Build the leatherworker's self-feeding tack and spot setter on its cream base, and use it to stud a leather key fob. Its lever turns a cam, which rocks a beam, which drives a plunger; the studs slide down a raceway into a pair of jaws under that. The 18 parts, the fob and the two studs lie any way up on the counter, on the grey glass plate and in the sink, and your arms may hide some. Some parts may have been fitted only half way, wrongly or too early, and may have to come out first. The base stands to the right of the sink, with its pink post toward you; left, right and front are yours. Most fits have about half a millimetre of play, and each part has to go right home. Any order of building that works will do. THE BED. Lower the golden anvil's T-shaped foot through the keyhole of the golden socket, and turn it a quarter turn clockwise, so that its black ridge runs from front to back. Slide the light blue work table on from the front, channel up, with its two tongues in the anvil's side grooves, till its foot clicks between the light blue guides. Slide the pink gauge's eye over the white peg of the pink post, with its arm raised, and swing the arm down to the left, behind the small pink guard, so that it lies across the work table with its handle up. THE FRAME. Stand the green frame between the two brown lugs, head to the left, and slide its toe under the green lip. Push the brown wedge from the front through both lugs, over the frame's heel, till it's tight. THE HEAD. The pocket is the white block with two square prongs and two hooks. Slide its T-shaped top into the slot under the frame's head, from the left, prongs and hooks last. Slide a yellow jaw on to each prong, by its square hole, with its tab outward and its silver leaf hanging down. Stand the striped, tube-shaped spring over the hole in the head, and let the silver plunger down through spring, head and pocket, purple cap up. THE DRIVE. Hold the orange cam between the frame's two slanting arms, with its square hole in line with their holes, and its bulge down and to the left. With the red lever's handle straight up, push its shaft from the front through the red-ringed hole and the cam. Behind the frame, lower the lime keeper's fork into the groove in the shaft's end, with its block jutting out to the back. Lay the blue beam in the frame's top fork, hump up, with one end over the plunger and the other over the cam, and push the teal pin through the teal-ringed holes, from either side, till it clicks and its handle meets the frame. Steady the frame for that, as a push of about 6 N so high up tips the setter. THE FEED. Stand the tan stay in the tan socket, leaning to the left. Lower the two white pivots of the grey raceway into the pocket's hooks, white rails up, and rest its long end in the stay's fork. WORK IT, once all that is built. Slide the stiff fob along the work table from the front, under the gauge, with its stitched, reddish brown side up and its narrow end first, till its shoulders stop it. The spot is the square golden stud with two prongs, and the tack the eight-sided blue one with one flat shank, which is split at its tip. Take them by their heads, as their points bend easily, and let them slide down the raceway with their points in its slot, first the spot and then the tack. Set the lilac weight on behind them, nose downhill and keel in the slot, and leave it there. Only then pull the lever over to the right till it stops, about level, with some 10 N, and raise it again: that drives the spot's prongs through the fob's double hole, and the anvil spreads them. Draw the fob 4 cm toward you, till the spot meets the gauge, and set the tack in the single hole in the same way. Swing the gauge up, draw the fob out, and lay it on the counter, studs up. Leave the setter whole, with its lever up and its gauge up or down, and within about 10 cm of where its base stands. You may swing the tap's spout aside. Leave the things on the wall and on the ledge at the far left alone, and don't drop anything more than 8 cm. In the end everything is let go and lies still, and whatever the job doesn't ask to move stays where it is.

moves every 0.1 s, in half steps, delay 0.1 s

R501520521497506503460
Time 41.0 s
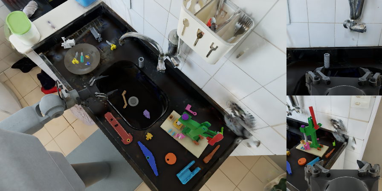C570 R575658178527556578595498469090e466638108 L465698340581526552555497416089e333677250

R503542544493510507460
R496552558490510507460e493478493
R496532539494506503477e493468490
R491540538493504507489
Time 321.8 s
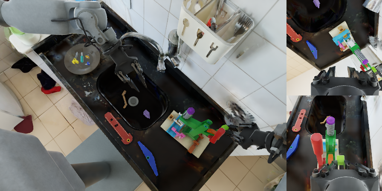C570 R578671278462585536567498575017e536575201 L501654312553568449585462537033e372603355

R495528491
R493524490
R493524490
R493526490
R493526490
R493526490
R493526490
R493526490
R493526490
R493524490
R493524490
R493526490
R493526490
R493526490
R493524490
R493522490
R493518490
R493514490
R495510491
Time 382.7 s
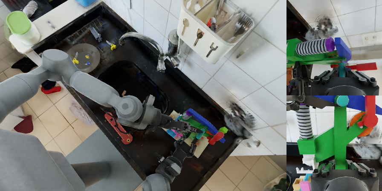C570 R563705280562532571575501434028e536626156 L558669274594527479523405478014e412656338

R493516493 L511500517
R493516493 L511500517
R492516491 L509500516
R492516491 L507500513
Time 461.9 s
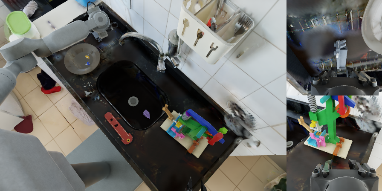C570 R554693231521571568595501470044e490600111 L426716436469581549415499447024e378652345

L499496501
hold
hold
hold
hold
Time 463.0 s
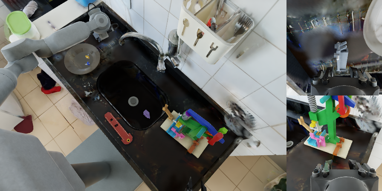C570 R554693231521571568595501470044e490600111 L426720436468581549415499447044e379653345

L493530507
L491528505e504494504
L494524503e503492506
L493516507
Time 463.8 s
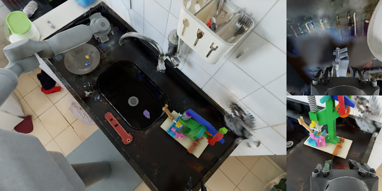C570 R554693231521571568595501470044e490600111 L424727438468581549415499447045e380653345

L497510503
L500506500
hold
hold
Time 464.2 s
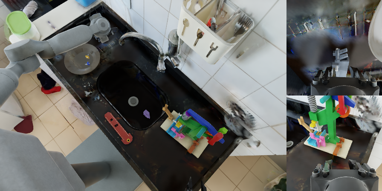C570 R554693231521571568595501470044e490600111 L424729439468581549416499446045e381653345

hold
L500502500499502501460
L500500500499500501460
L500500500500500500466
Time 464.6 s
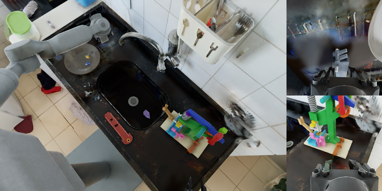C570 R554693231521571568595501470044e490600111 L424729438468581549415498447031e381653345

L500500500500500500473
L500500500500500500473
L497500500500500500473
hold
hold
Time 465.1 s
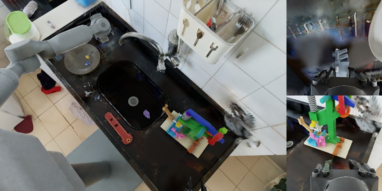C570 R554693231521571568595501470044e490600111 L424729439468581549415499447028e381653345

hold
hold
R491500514503490489500 L501492499
R483500529507478478500 L500484500
R473504533508474476500 L501464501
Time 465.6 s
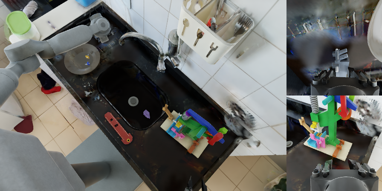C570 R554692233522568570597495474044e491599111 L424728438468581549415498447028e380653345

R472504534509474478500 L503448503
R475506529509478481500 L522456480502510496490
R481506523506480483500 L537476452505522493490
R485506519505482485500 L545490437505528493490e436488496
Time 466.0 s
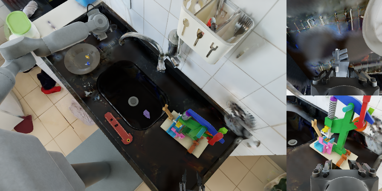C570 R550692239520559578598480491044e493600112 L425721436471581551413500450028e376651346

R485502522506484483500 L546490435503528494490e445482499
R484504523506484483500 L545486437504528496490
R482504522506482483500 L545490434503528494490
R485504522506482483500 L545490434503528494490
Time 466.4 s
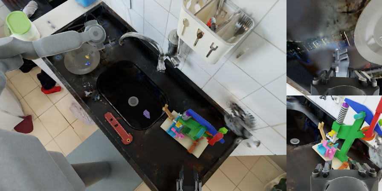C570 R547691244517553583595467502044e496600113 L433719423484581557406504467028e365648345

R485504522505482485500 L543488435505526493490
R485504522505482485500 L543490435505526493490
R486502524506484483500 L542492434503526494490
R485504522506484483500 L542490434503528494490
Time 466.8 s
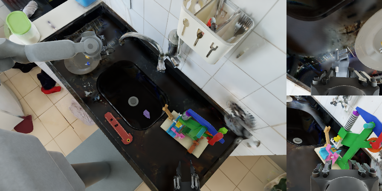C570 R544691248512548587589456512044e500602115 L442717411498579561402509485028e358647343

R482504522508482485500 L541488435503528494490e476480501
R484504523508482485500 L539488434504526496490e479482501
R485504522506482483500 L542488434506526495490
R484502523506482483500 L543488435505526493490
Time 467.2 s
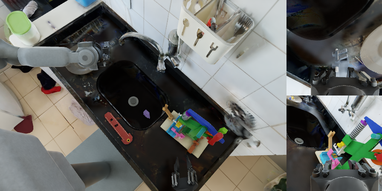C570 R541691253507542591581444520044e504604118 L450714398512577562401513503028e353644343

R486502524506482483500 L538492435503526494490
R485502525506482483500 L541490435503526494490
R485502525506484483500 L539490434503526494490
R485502525506482483500 L539490434503526494490
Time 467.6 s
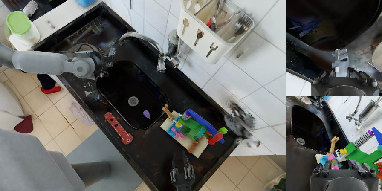C570 R538691257500537593570433526044e509606120 L458712386527575561404517521028e350643342

R484500523506482483500 L539490434503526494490
R488500525506482483500 L539492434503526494490
R485500525506482483500 L538490435504526496490
R488500525506482483500 L536490433503526497490
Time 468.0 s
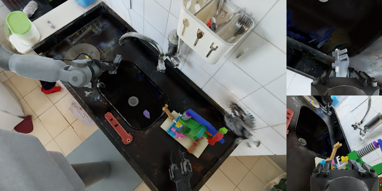C570 R535691262493533594557424532044e513609124 L466710373540572557410520539028e349643342

R485500525508482485500 L538490432502526496490
R485500525509482483500 L539490434503526494490
R485500525508482482500 L539492434503526494490
R485500525506482483500 L539492434503526494490
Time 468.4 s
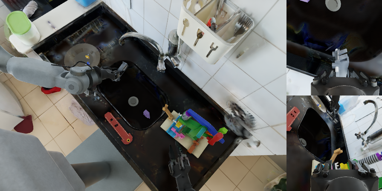C570 R532691266484530594543416534044e518611128 L474708361552569550419522555028e349643341

R485498525506482483500 L539490434503526494490e500516492
R486496526508482482500 L538492432503526494490e500518492
R486496526508482482500 L539490434503526494490
R486498526506482483500 L541488435503526494490
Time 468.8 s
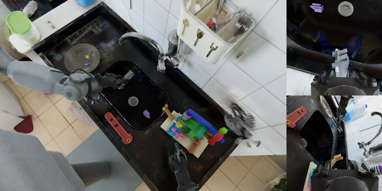C570 R529691271476528593527410534044e522614132 L482706348563565541432523569028e349645340

R486498526506482483500 L539490434503526494490
R486496526509482483500 L541486435503526494490
R486496526509482483500 L541488435503526494490
R486498526508482482500 L541486435505526493490
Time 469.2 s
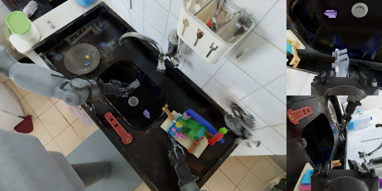C570 R526691275468527591512406532044e526616137 L490704334572562530447523581028e351647340

R486496526508482482500 L539488436505524493490
R486496526506482483500 L539488436503524494490
R486498526506482483500 L539488436503526494490
R486496526508482482500 L539488439503526494490e520520495
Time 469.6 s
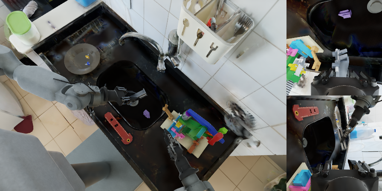C570 R524692279460528587496404529044e529618142 L497702321579558518463523590028e355650341

R486496526509482483500e523498536 L539490439503524494490e523524495
R486496526509482483500e523494539 L540488441503524494490
R489498524506484483500 L536490445503522494490
R492496518503490489500 L525492468504514496490
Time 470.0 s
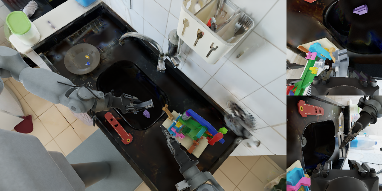C570 R521691284453528583481404522044e533619148 L505700308584555504481522596028e360654340

R497498508502496496500 L518496472503512497490
L519496474503512497490
L519496474503512497490
L516496479501510499490
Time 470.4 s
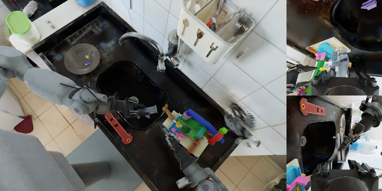C570 R520691285451529582477405520044e534619150 L509699302585553497490521597028e363655341

L513496482501508499490
Re505488509 L512496486
Re505486509 L509498489501504499490
L507498490501504499490
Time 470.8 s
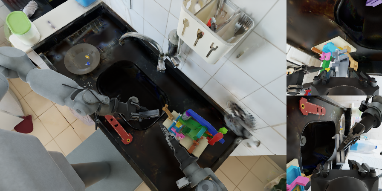C570 R520691285451529582477405520044e534618151 L511698298585552494495520598028e366656341

L509498492501504499490
L509498489501506499490
L509498492
L506498497
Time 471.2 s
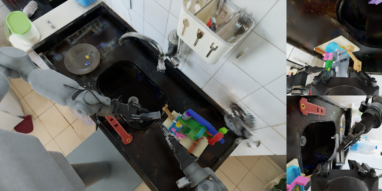C570 R520691285451529582477405520044e535617151 L512698296585552491498519598028e367656341

L504498499
hold
hold
hold
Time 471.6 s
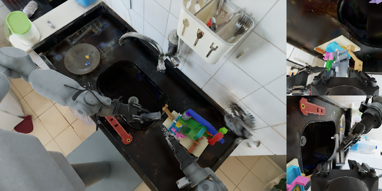C570 R520691285451529582477405520044e535617152 L513698296585551491499519598028e368656341

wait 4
R490504515
R481508529499500499500
R472510531
R475508526
R482508519497498500500
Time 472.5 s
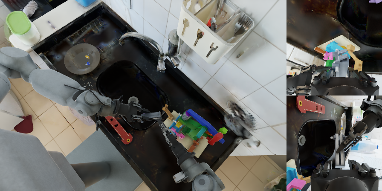C570 R518692290452530582476405521044e536618155 L513697296585551491499519598028e368656341

R485506516
R488502514
R490502512e508490514
R490504510e506490516
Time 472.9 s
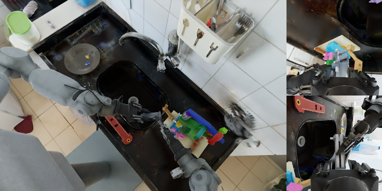C570 R515693293452531582476405522044e538618157 L513697296585551491499519598028e368656341

R490504510
R490502510
R493502507
R494502503
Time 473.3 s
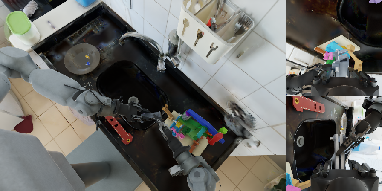C570 R514694295451531582476405521044e539617160 L513697296585551491499519598028e368656341

R496502501
R497502500
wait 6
R499502499
hold
hold
hold
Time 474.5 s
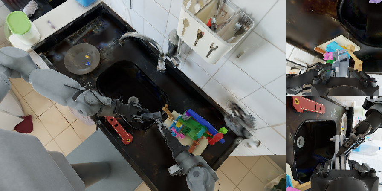C570 R514694295451531582476405522044e539617160 L513697296585551491499519598028e368656341

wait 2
R500500500500500500460
R500500500500500500460
R500500500500500500466
R500500500500500500473
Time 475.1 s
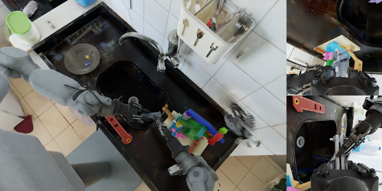C570 R514694295451531582476405522028e539617160 L513697296585551491499519598028e368656341

R500500500500500500473
R500500500500500500473
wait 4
L500500500499500499514
L500500500499500499513
L497500500500500500511
L497502500
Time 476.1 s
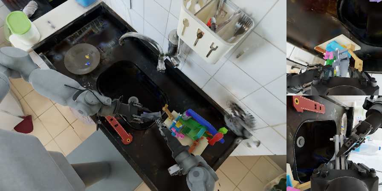C570 R514694295451531582476405522028e539617160 L513697296586551491499519598038e368656341

hold
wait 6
L486492502
L473484503
L454472507
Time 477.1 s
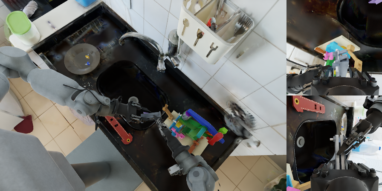C570 R514694295451531582476405522028e539617160 L511697296585552491499519598040e366655341

L443462506
L457468504
R497494470503492492490 L483482499
R497490440503484483490 L497494500
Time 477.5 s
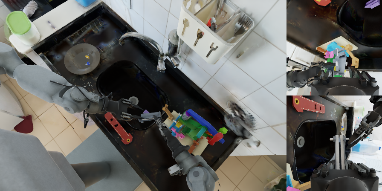C570 R513694294450531581475406521028e538617159 L502692297585552491499519598040e357649342

R507486434503486483490
R515466443506482480490
R516452447507476478490e486466467
R518460475506488483490e494470484
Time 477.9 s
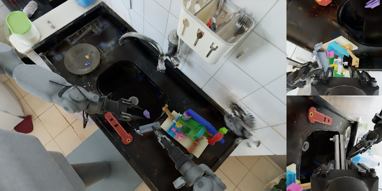C570 R512691281443536574460409514028e535614152 L502691297585551491499519598040e357649342

R513450493505488482490
R496438496505478479490
R503442506506484483490
R500442511505486485490
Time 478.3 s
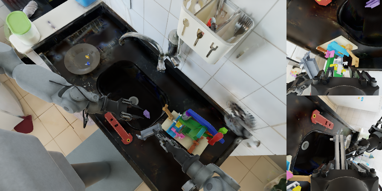C570 R513682279439541568448415505028e535609150 L502691297585551491499519598040e357649342

R491436508505480482490
R492432515508482482490e505460514
R492436515506480480490e508450523
R488436511504474475490
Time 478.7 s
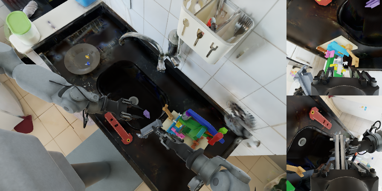C570 R511671280436547561439421496028e535604152 L502691297585551491499519598040e357649342

R492446515505472470490
R497466514505472470490
R500488511504472472490e508436553
R502496511504474472490e505428558
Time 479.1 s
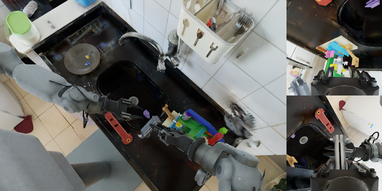C570 R509663281435557550427434481028e537595159 L502691297585551491499519598040e357649342

R508504506500474470490
R512502508500472470490
R514504512500472470490
R514504515500474470490e489430565
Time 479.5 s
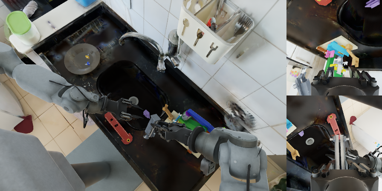C570 R511664282439569538421449466028e537584169 L502691297585551491499519598040e357649342

R506500527500474470490e483420576
R503500533497474467490
R488502552498474469490
R479504566498474469490
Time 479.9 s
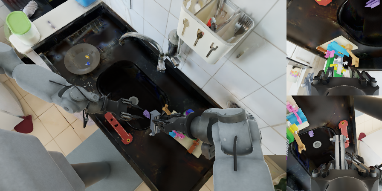C570 R512665287449581528419465452028e535572183 L502691297585551491499519598040e357649342

R483518567498474469490e465440615
R491534561496474469490e457446616
R514554539493478469490
R526562528495478472490
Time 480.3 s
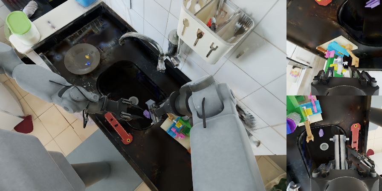C570 R510670299463591519423481439028e530563202 L502691297585551491499519598040e357649342

R526554517497484479490
R529550517498488483490e484500553
R539554521498488483490e485506555
R543556517496490481490
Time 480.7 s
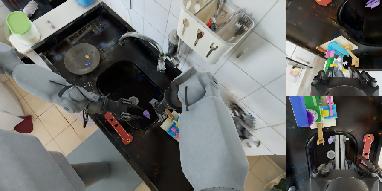C570 R516680303475596514428491431028e527563213 L502691297585551491499519598040e357649342

R528538512498492489490
R522528512497494491490
R525526515499496493490
R522526515499496493490
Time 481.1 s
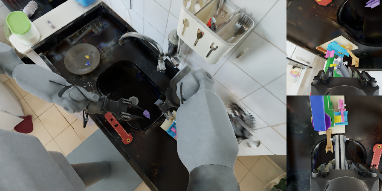C570 R522688305482598511431496427028e526565220 L502691297585551491499519598040e357649342

R521522511500496494490
R517516512500496494490e508520509
R514514509e510522505
R507510510
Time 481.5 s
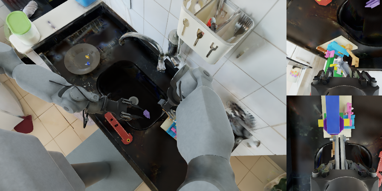C570 R526692307486599510433498426028e526568224 L502691297585551491499519598040e357649342

R511508506500498497490
R511506506
R508508506
R510508507500498497490e510518502
